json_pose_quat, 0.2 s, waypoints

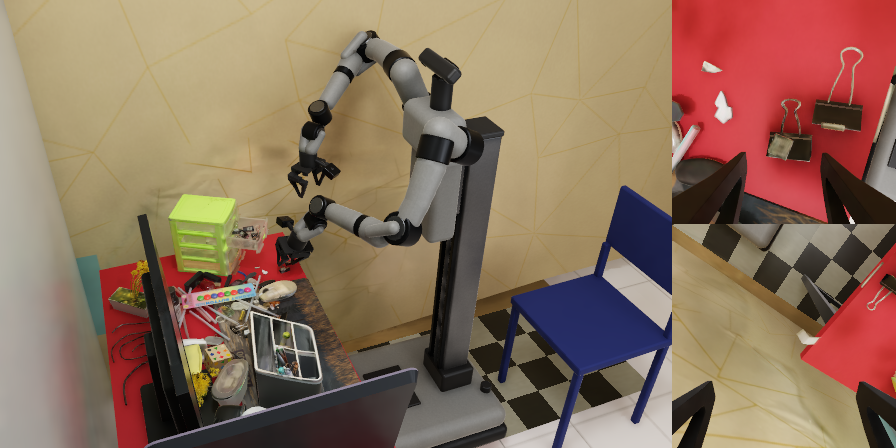R 300 -232 190, -1 1 -100, 82 57 0, 89. L 429 -83 36, 29 -29 -91, -95 -18 -24, 46. Camera 845 1494 1289, -29 -77 -56, -94 35 0
{"right": {"position": [0.300, -0.232, 0.190], "rotation": [0.005, -0.464, -0.886, -0.003], "gripper": 0.089}, "left": {"position": [0.429, -0.083, 0.036], "rotation": [0.016, 0.740, -0.639, 0.209], "gripper": 0.046}}

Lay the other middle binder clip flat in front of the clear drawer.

{"right": {"position": [0.300, -0.231, 0.191], "rotation": [0.005, -0.471, -0.882, -0.002]}, "left": {"position": [0.404, -0.056, 0.106], "rotation": [0.019, 0.743, -0.638, 0.202], "gripper": 0.047}}
